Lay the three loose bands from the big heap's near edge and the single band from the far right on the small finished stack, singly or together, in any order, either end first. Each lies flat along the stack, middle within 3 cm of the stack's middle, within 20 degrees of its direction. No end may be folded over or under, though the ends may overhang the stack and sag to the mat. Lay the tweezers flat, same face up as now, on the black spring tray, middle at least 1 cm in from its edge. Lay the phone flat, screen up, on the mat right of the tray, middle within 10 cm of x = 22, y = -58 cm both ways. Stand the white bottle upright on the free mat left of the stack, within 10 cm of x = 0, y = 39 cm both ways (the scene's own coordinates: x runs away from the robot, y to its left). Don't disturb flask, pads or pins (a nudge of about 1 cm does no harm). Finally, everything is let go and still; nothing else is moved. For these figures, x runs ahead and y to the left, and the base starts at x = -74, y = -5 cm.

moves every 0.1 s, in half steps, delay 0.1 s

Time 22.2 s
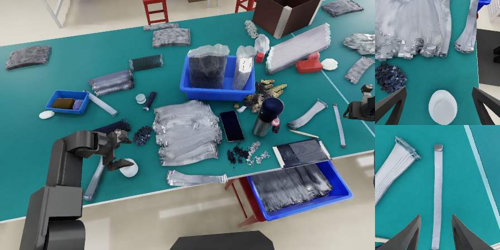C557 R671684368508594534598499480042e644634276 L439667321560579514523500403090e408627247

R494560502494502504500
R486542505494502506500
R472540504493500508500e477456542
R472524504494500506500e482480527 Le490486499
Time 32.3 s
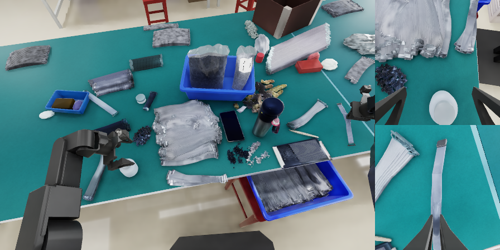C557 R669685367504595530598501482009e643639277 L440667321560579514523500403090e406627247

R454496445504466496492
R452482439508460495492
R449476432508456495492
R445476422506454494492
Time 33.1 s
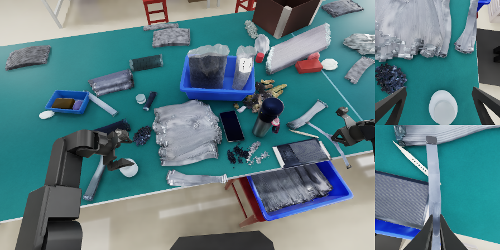C557 R643684342485595528592503540009e652655251 L440667321560579514523500403090e406627247

R412496416500444496492e541468453
R413496422500446494492e538460469
R419494428501446492492
R402496445500450498492
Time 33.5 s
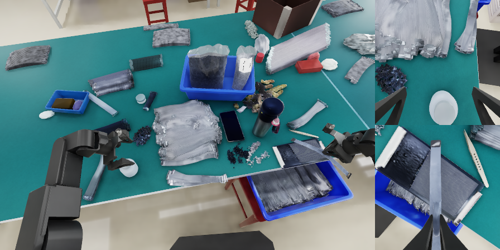C557 R625682324476595521567500574009e660649242 L440667321560579514523500403090e406627247

R391502458500456498492e502484524
R377500475500460500492e493486548
R375496485500460498492
R374492501502464500492
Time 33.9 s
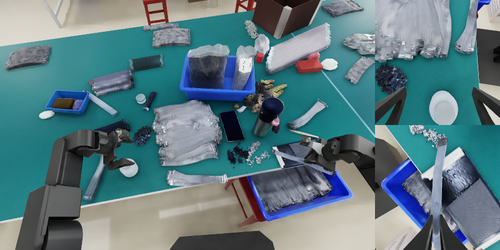C557 R605682317473596513542500591009e659647248 L440667321560579514523500403090e406627247

R353502504500462506492e446510586
R352504500500462504492e442504590
R366500501500466500492
R366504495500474502492
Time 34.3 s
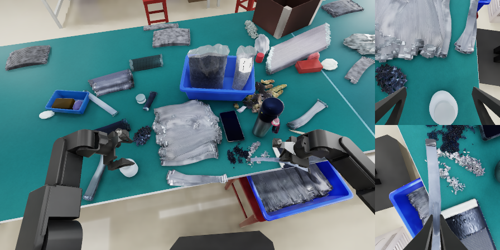C557 R579682318471595507520499598009e649648263 L440667321560579514523500403090e406627247

R360508490498480502492
R369512483498488500492e425508565
R369508483500494500492e422506561
R371508475500494500492
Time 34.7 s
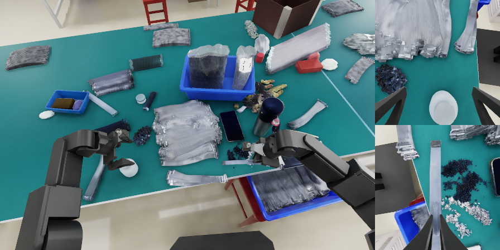C557 R557682317469595503510500599009e637650276 L440667321560579514523500403090e406627247

R364506468502490502492
R360504466500492502492e400508549
R364504468e400492553
R373504479502494498492
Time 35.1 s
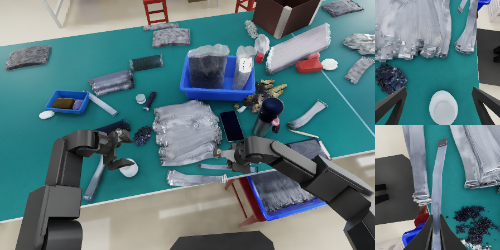C557 R528683312469595502508501600009e617653286 L440667321560579514523500403090e406627247

R373512477
R387516476
R405512481498496500492e420472532
R440512494e451456535
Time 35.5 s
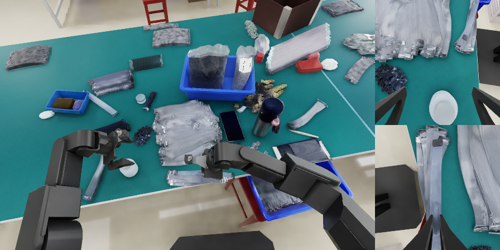C557 R507684308468595502506500600009e599654292 L440667321560579514523500403090e406627247

R470508504502500494492
R482508499
R489512491e488494505
R492510493e494494506
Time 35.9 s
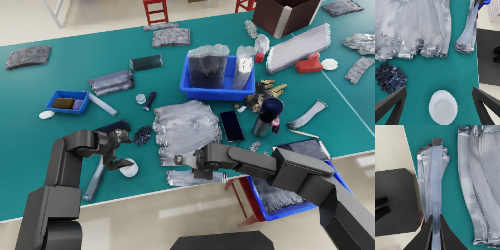C557 R499684308469595503506499600009e592647296 L440667321560579514523500403090e406627247

R498508498
R500504504
R500504502
R500504502
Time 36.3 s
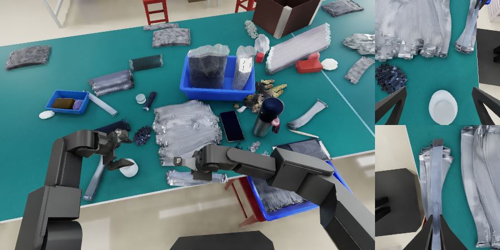C557 R498685306469595502505499600009e591647297 L440667321560579514523500403090e406627247

hold
hold
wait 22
R500508498
R498516496
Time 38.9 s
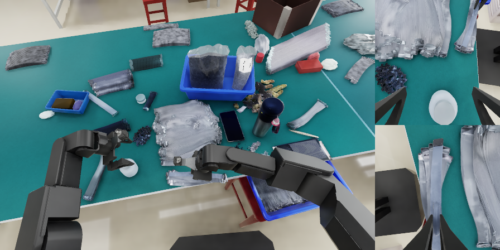C557 R498685307469595502506500600009e591646297 L440667321560579514523500403090e406627247

R500532494e501484508
R501542492e501482510
R514546499502498494492
R513540509
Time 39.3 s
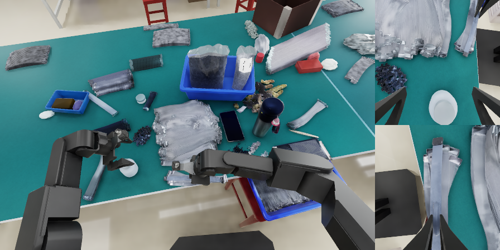C557 R496690304468595501504500600009e590644298 L440667321560579514523500403090e406627247

R514540507
R514538503e504498502
R514532501e504492504
R516522505
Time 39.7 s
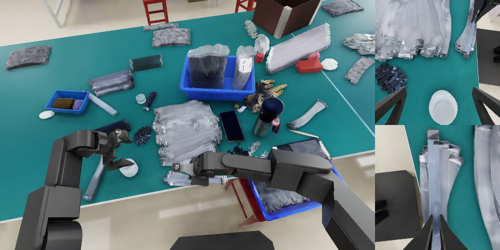C557 R495695304467594501504500600009e590645298 L440667321560579514523500403090e406627247

R515510513
R515508509
R514508507
R514508507
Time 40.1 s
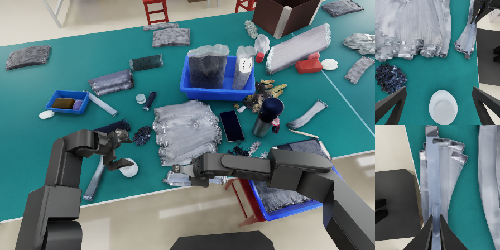C557 R495696304468595501504500600009e589644298 L440667321560579514523500403090e406627247

R514508507
R514508507
R512508507
R508506505
R504504500
hold
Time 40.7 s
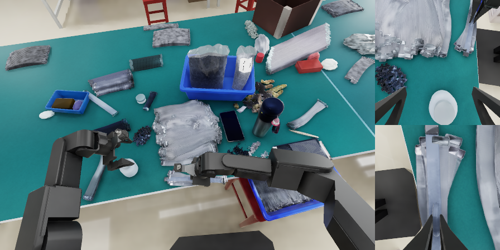C557 R497697305468595502505500600009e590644298 L440667321560579514523500403090e406627247

hold
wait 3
R500500500500500500524 L500502500500500500460
R500500500500500500524 L500502498500500500460
R498500498500500500519 L500502500500500500460
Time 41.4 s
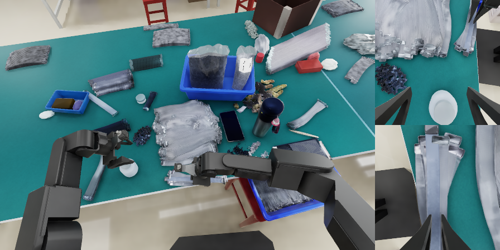C557 R497697305468595502505500600013e591644298 L440667321560579514523500403075e406627247

L500502498500500500479
L500502498500500500495
hold
hold
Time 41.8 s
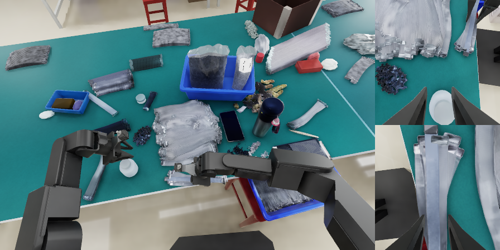C557 R497697305469595502505500600031e591644298 L439667321560579514523500403033e406627247

hold
R498490500 L506502498
R498482500 L512502499
R498462500 L524504498
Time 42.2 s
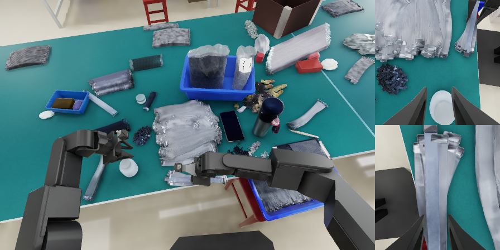C557 R497697305469595502506500600031e591643299 L440667322560579515523500403033e406627247

R498442500 L532508494
R524444526501496508500e535452519 L543518491498504504500
R553458550501494510500e561448516 L551524490499508508500
R589480577504498504535 L561536486500516526500
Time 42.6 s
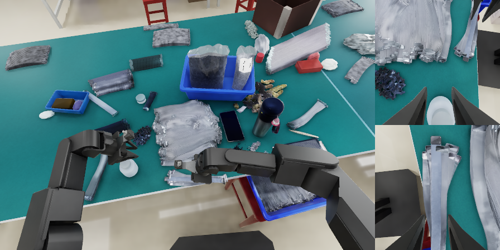C557 R499689307466594500502501600031e594639300 L445668321558580515524500403033e406628246

R587490573500500506535 L565546483499520542500e508498521
R584492577500500506521 L580550478499524546500e512492531
R584486585502502506500 L578546478500526548500
R576482582504504506500 L573538483501524540500
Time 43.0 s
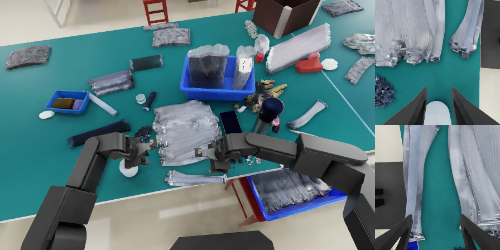C557 R514688316463593497496501600065e607632301 L453677318536593509517503401033e407629248

R565488569502504506500 L569536483500522532500e523492546
R543492547 L543522491502516522500e513476537
R527492536 L525506494501512514500
R511490519 L510502501501504508500
